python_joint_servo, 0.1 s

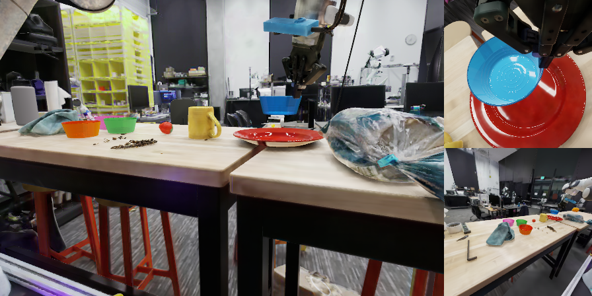R joints -39 33 -12 -64 23 94 -15, 546 -468 138, 18 19 -97, -56 -79 -25, 2. Camera -183 -552 144, 91 37 -21, 38 -93 -1
arm.servo_j([-0.673, 0.573, -0.206, -1.110, 0.396, 1.647, -0.265])
arm.gripper.move(0.002)

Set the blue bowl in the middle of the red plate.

arm.servo_j([-0.670, 0.562, -0.207, -1.131, 0.394, 1.657, -0.269])
arm.gripper.move(0.000)
